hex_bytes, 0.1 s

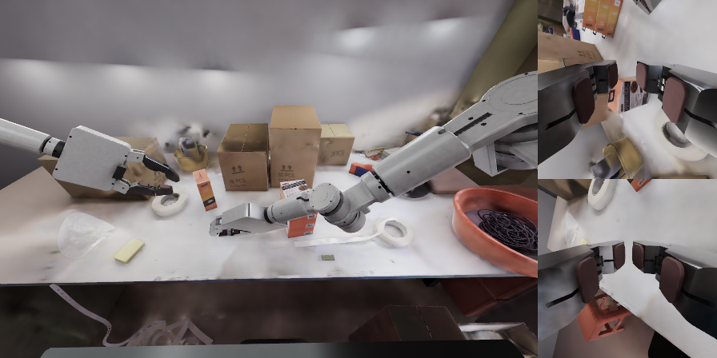R -202 557 402, -69 66 29, 72 65 25, 23. L -352 413 503, 71 65 27, -52 74 -43, 39. Base. Camera 638, -1 62 79, 100 2 0

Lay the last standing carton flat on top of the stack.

800800800800800800C32800800800800800800A6481E83D7E9
